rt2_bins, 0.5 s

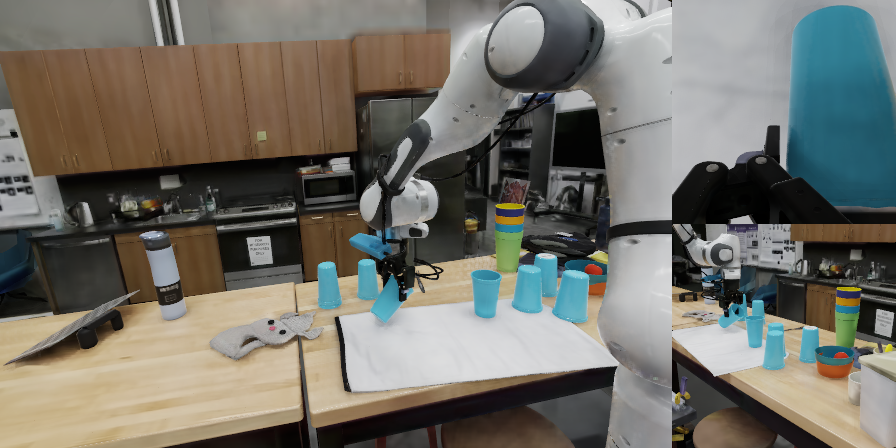R 538 103 80, -1 3 -100, 98 20 -1, 67. Camera -204 439 494, 94 -24 -25, -27 -96 -9

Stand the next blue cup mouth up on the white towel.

0 127 133 135 62 112 127 175
